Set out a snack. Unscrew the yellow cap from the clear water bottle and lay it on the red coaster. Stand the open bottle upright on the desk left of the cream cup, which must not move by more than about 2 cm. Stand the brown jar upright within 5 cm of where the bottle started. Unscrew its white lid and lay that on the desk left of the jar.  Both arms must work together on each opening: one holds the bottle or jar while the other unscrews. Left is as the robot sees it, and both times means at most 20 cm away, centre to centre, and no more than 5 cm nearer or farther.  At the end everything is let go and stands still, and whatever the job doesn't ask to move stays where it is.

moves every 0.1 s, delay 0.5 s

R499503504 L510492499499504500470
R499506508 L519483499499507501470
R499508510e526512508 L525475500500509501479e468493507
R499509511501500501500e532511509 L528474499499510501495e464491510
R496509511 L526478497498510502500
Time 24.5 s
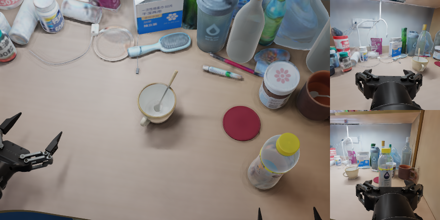C566 R560705290498523597600498502103e555658132 L434712337540528587591500458104e423693183

R498510511 L527476498499510501500
R498510511 L528474499500510501500
R499509510e515512510 L526476499500509501500
R499508510501500501500e517511511 L526476499499510502500e472495523
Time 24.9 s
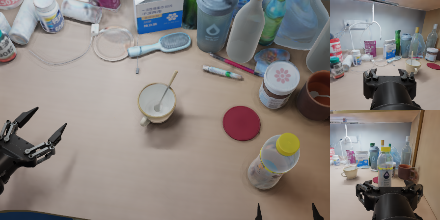C566 R559707293498523597600498502103e559661134 L442705337549530582586499448074e416692186

R497509511 L527475499499510502500e468492528
R498510511 L525476499500509502500
R499508509 L526477498499510501500
R499506507e507508508 L527475499499511501500
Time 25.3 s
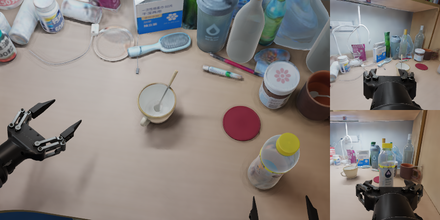C566 R559711297499522598600499502103e563666138 L453695336560532574578499437074e406691192

R499505506e509506507 L525476500500510502500e470485535
R499505505 L527478498500510502500e466479535
R499504504 L528481497499511503500
R499503503501500501500 L522485498499509502500
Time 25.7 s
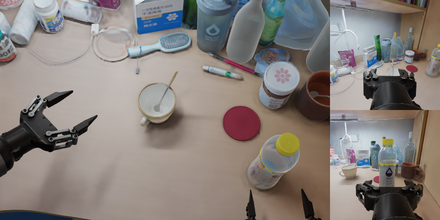C566 R558714301498521598600499503103e566670141 L463687336567535565570499428074e396689202

R500501502 L521487499500509502500
L527488497499511502500
L530487496499513502500e479469545
Re506500502 L529489497500513503500e485471546
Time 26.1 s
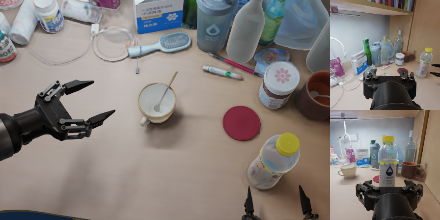C566 R557716303498521598600499502103e568673143 L476677335577538551556499417074e384682218

Re507500502 L529492497500513503500
L532493495499514502500
L532495495500515503500e506484547
L532496496500515503500e509484547
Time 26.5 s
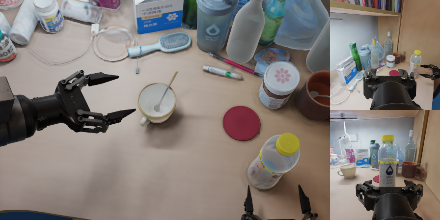C566 R557716303498521598600500502103e569673144 L487671333584540538542499409074e376673234

L530499495500515503500
L532501495500515502500
L532504494500515502500
L532504495500515502500e522487541
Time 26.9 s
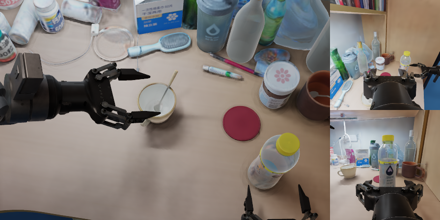C566 R557716304498521598600500502103e570673144 L501669330588543519521500402074e376667253

L532505494500516502500e524483541
L530506495501516503500
L531506495501515503500
L532505495501515503500
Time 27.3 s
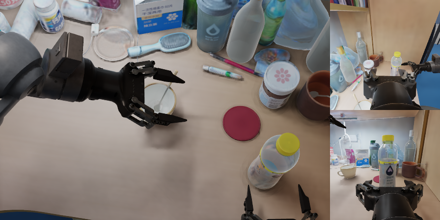C566 R557716304498520598600500502103e570673144 L514669326588547499499500400074e384663271

L532506494501515502500
L531506495501514502500e535480531
L517505499500508502500e518479520
L514503501500507502500
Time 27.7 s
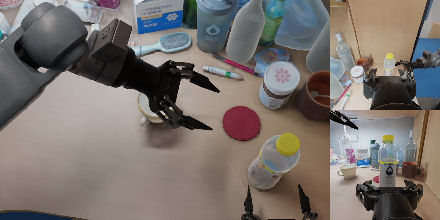C566 R557716304498520598600500502103e570673144 L528671323584550478475500403074e395659287

L516504498501509502500
L520504495501509501500
L512502499500505501500e514483512
L509503501500504501500e509481510
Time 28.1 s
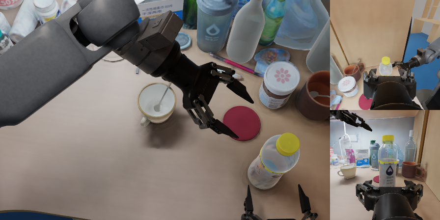C566 R557716304498520598600500502103e570673144 L540673319577552463457500410074e409655298

L508503501501504501500
L508502499501504501500
L507502499501504501500
L506501500501503500500e508486506
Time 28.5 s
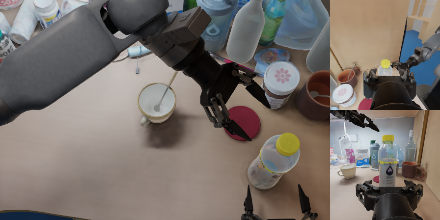C566 R557716304498520598600500502103e570673144 L546675317571553454446499416074e417651304

L506501499500503500500e507484506
L506502500500503501500
L505501500
L502501500
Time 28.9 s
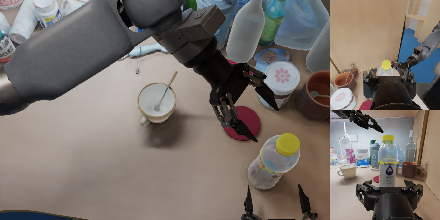C566 R557716304498520598600500502103e570673144 L549675317568555451442500419074e421646307

Le500494502
Le500494502
hold
hold
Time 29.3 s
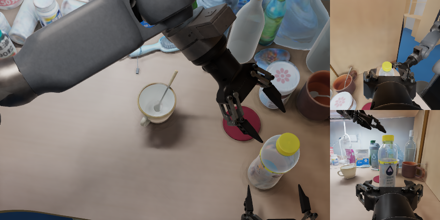C566 R557716304498520598600500502103e570673144 L552676317566555449439500421074e424642309

hold
hold
hold
hold
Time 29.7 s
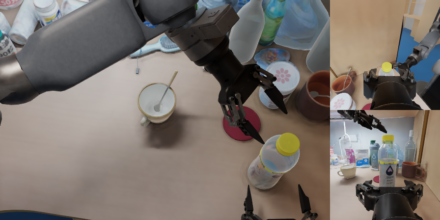C566 R557716304498520598600500502103e570673144 L552676316565555448438500421074e425641309

R500502507 L505503496501502500500
R500503514 L510507492501504500500
R501503519 L515511487500506500500
R500503518 L515512486499506501500
R500503515 L512512489499504501500e515492504
R500503513 L508508493500503500500e508489504
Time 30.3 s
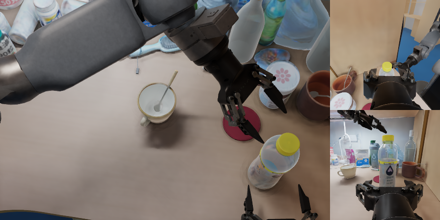C566 R557716304498520598600500502103e570674145 L552676316566555448438500421074e425641309

R500503512 L504505497
R500502510 L504502497
R499502508 L504502496500502500500
R499502508e505505508 L504502496e506491503
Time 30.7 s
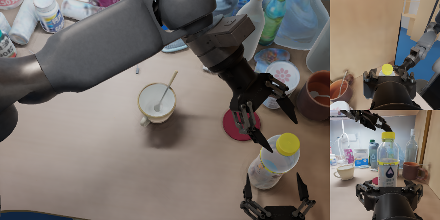C566 R557717312498520598600500502103e570680150 L558680311561555443432499426074e431641311

R499501505e506503505 L503502496e503489503
R500501505
R500502506
R500502506
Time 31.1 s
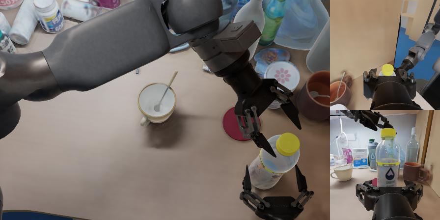C566 R558718315498520598600500502103e570683154 L559682311561556443431500427074e433639311

R500501503499500500460 L500499499500500500460
R500501501499500500460 L500499499500500500460e501493501
R500499500500500500460 L500500499500500500460e501493501
R500498500501500500460 L499501501500500500460
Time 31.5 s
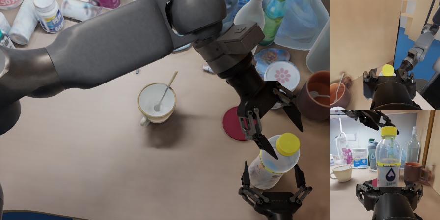C566 R557718318498520598600500502103e571685156 L560682310560556442431500428074e434636312

R500498500501500500460 L499501500500500500462
R500499500500500500460 L499501500500500500462
R500499500500500500460 L499501501500500500462
hold
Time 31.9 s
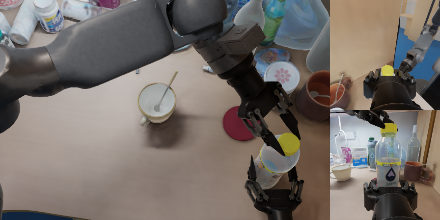C566 R557719319498521598600500503065e572686157 L560682310560555442431500428039e434635312

hold
hold
hold
hold
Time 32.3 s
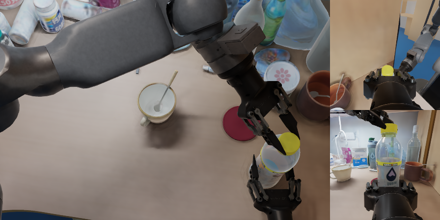C566 R557719319497521598600500503063e572686157 L560682310560555442430500428039e434635312

L501500500500496501490
L501500500500491501490
L501500500500486500490
L501500499500483499490
L500500498500482500490
L500500498500483500490
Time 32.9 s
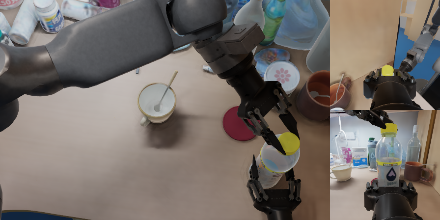C566 R557719319497521598600500503063e572686157 L560682310561556443432500427039e432635312

L500500498500483500490
L500500498500482500490
L500500497500483500490
L500500497500483500490
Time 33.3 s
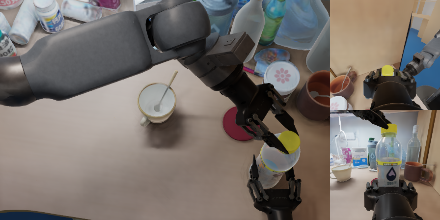C566 R557719319497521598600500503063e572686157 L560682311573556460452500412039e421637309

L500500497500483500490e486502493
L499500497500483500490e489498495
L499500497501483500490
L499500496501483500490
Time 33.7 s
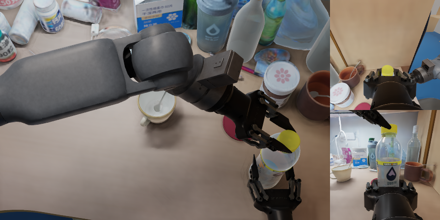C566 R557719319497521598600500503063e572686157 L561682312580556478473500404039e413641305

L499500496500483500490e502509498
L500500496500483500490e507504502
L500500496500484501490
L500500496500483500490
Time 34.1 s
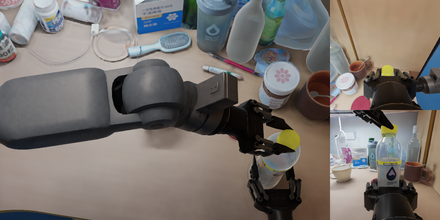C566 R557719319497521598600500503063e572686157 L560682314583555503504500400039e408645302

L500499496500483500490
L500499496499483500490e525499510
L501499497499483500490e529492514
L500499498501484501490
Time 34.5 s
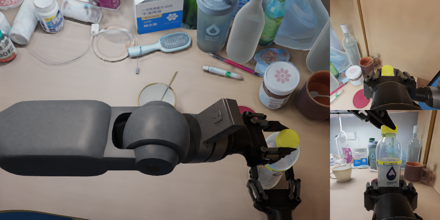C566 R557719319497521598600500503063e572686157 L560682314579555525530500405039e410649301

L501496497501491500490
L501494497
L501495498e501485506
L501496499e500485506
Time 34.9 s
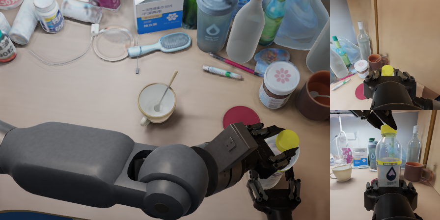C566 R557719319497521598600500503063e572686157 L559682315570556545555499416039e419654303

L500497499
hold
hold
L500493499
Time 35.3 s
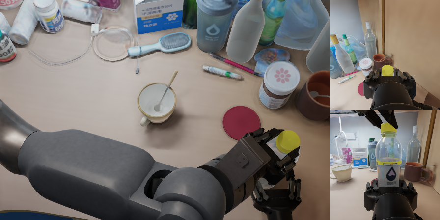C566 R557719319497521598600500503063e572686157 L559680314565556551562500421039e426653305

L500487499
L499479507500501500490
L497474515500502500490e488468507
L494481528501502499490e477467503
L492492535502503499490
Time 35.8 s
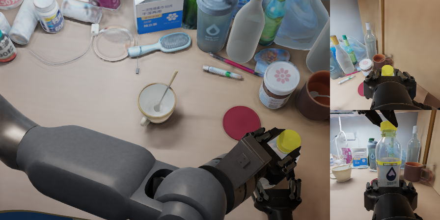C566 R557719319497521598600500503063e572686157 L559680314566556551562500421039e426650307

L489509534500503501490
L490514532500502501490e477487495
L493522526500502500490e484489496
L494526523
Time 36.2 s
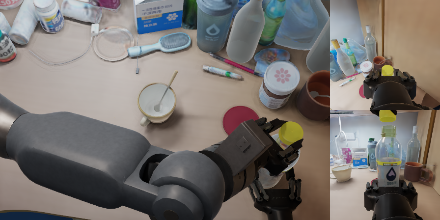C566 R557719319498521598600500503063e572686157 L558671319568555548559499419039e421642308

L494532517500501501490
L496533513
L496534512
L496534512500501500490
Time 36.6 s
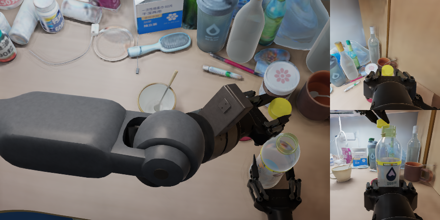C566 R557719319498521598600500503063e572686157 L555676330570555545554499416039e412638306

L495534512e497507497
L495534514
L496534513500501500490
L496534512
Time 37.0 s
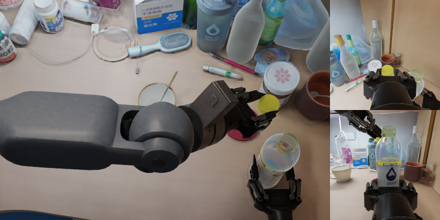C566 R557719319498521598600500503063e572686157 L553688335571555544553500415039e409639304

L496535512499501501490
L497534512
L498534511e503520494
L498534508500501500490e503522493
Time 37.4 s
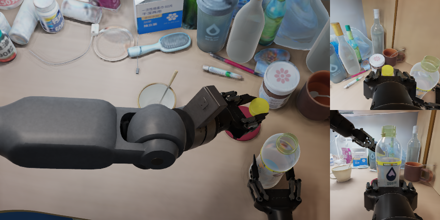C566 R557719319498521598600500503063e572686157 L552702340572555543551500414039e409643303

L499521504
L499517505
L502517503
L500522501
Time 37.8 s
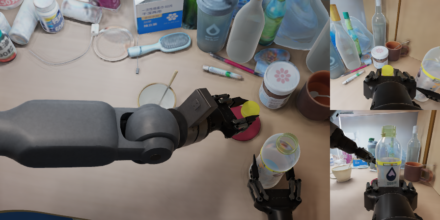C566 R557719319498521598600500503063e572686157 L550714344572556542550500413039e409646302

L500514501
L501510501
L502509500
L502510499
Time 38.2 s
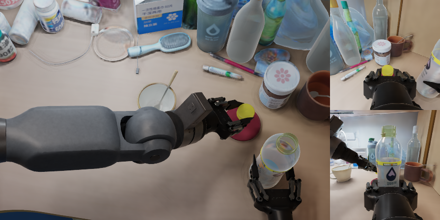C566 R557719319498521598600500503063e572686157 L549725346572555541549500413039e410652300

L502508499
L502507499
L502507499e501508497
L502507499
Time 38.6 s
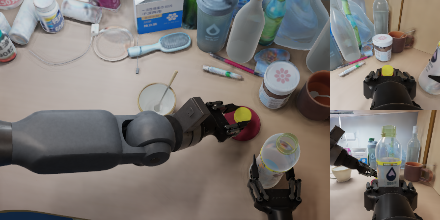C566 R557719319498521598600500503063e572686157 L549730347572556541550500413039e411654300

L502505499
L502502500
L502500500
L502499499
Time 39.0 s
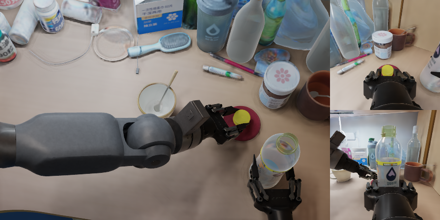C566 R557719319498521598600500503063e572686157 L549733347572556541549500413039e412656299

L503499499
L502499499
hold
hold
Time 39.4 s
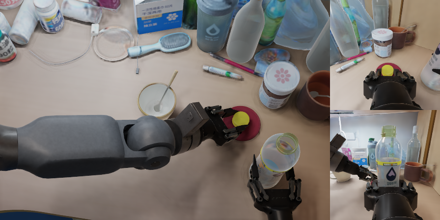C566 R557719319498521598600500503063e572686157 L549735347572556541550500413039e412657299

hold
L500500500500500500520
L500500500500500500520
L500500500500500500517
L500500500500500500505
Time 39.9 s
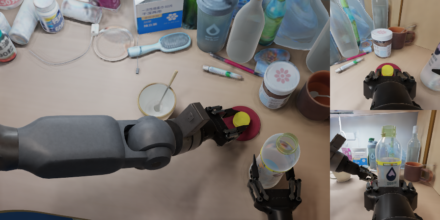C566 R557719319498521598600500503063e572686157 L549735347572556541549500413039e412658299

L499490498
L499480497
L496465494501502499500
L494455491501504498500
L489453486501506497500
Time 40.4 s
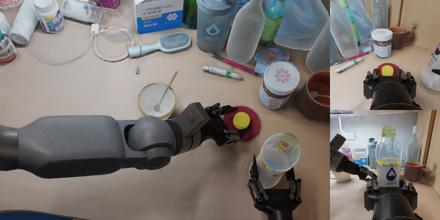C566 R557719319498521598600500503063e572686157 L549735347572556541549500413057e412657299

L487455482502508496500e468487487
L484460477502510495540e466490483
L485462473502512494540
L488468470502513494534
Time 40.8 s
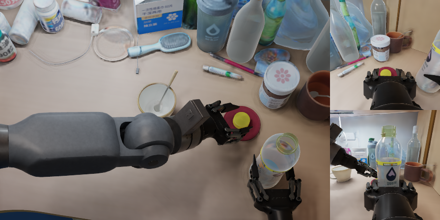C566 R557719319498521598600500503063e572686157 L548725344573555540548500412057e408654298

L491472470502513494515
L493481467501513494505
L494486468501512494500e485501486
L502492468501512494500e494507492
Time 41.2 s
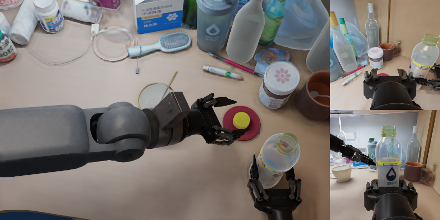C566 R557719319498521598600500503063e572686157 L542706335583548529533499406087e395647293

L510495469500511494500
L521503480500507497500
L528509490500504499500
L519507496
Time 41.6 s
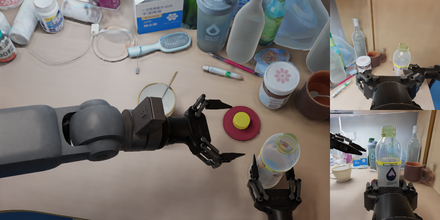C566 R557719319498521598600500503063e572686157 L541697323590540515517500401102e388643289

L515508501e513513504
L517509503e515515505
L519508500
L512506502
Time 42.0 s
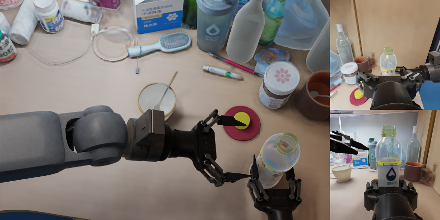C566 R557719319498521598600500503063e572686157 L547695312594534503503500400102e389646289

L509505502
L509505502
L508505501
L507505501
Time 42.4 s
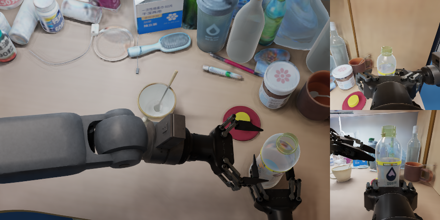C566 R557719319498521598600500503063e572686157 L556699312594534502502500400102e397652292

L506504501
L506504501
L506504501
L505504500
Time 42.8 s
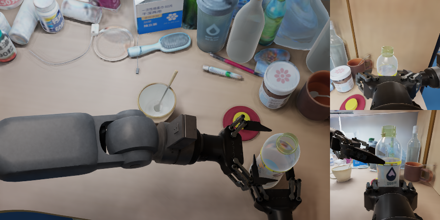C566 R557719319498521598600500503063e572686157 L559700312594534502502500400102e400653294

L502503500500500500460
L500503500500500500460
L499502501500500500460
L499502500499500500460
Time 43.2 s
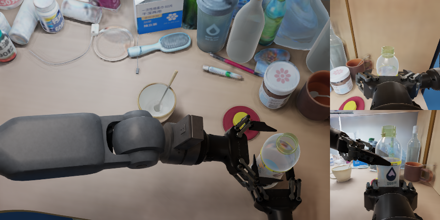C566 R557719319498521598600500503063e572686157 L562701312594534502502500400102e403655295

L499502500499500500460
L500501500500500500460
L500501500500500501460
hold
